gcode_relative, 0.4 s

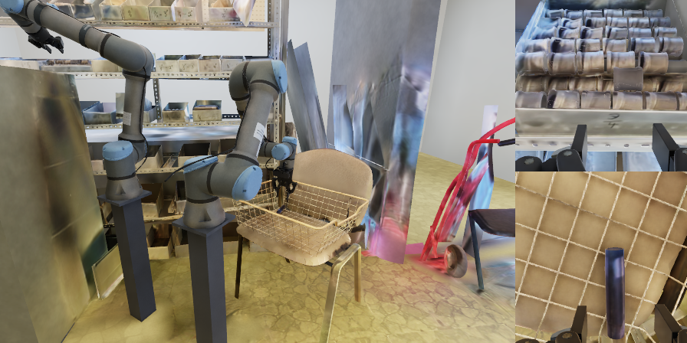R 570 -274 84, -6 8 -99, -13 99 9, 51. L 78 757 826, 69 55 -47, 63 -78 0, 50. Camera -669 -865 647, 82 49 -29, 52 -86 0

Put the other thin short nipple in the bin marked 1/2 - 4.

T1 G91 G1 X-2.8 Y4.6 Z-49.2 A-0.1 B0.2 C0.5 S37.3
T2 G91 G1 X0.0 Y0.0 Z0.0 A0.0 B0.0 C0.0 S49.6
